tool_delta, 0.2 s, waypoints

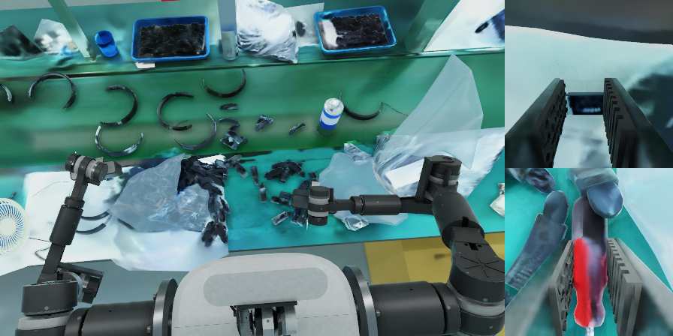R 211 1222 414, 11 82 56, 99 -1 -17, 18. L -532 1223 479, -5 97 24, 98 0 19, 22. Camera 1251, 0 92 38, 100 0 0

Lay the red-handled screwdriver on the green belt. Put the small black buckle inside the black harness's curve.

R511500488500500500488 L507501480500502500487
